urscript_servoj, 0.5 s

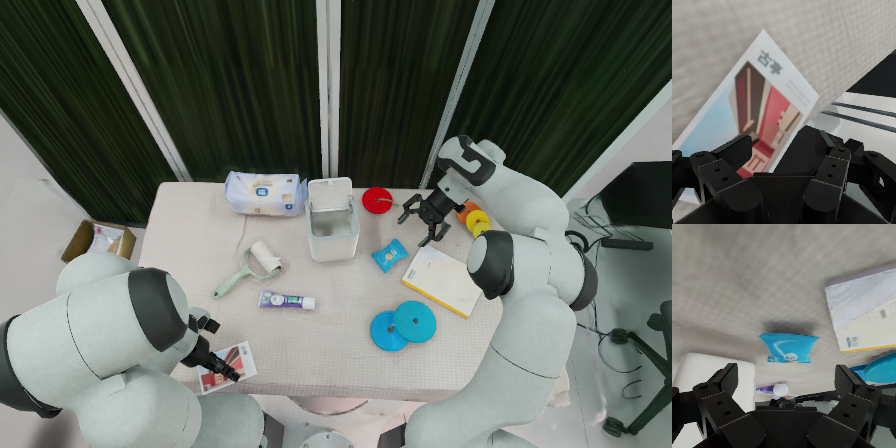R joints -18 51 15 -83 21 94 -9, 570 -183 68, -50 58 -64, -76 -65 0, 85. L joints 11 2 19 -174 -35 142 43, 149 282 23, -23 -53 -82, -33 -75 57, 60. Camera -22 4 1163, 48 3 -88, 8 -100 1
servoj([-0.3058, 0.8883, 0.2569, -1.4511, 0.3752, 1.6482, -0.1609]) # right
rq_move(0) # right
servoj([0.1911, 0.0393, 0.3303, -3.0388, -0.6099, 2.4710, 0.7431]) # left
rq_move(76) # left

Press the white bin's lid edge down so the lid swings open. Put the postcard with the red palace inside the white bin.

servoj([-0.3056, 0.8883, 0.2565, -1.4511, 0.3764, 1.6482, -0.1611]) # right
servoj([0.2539, 0.0643, 0.4032, -3.0025, -0.4897, 2.4519, 0.7613]) # left
rq_move(75) # left
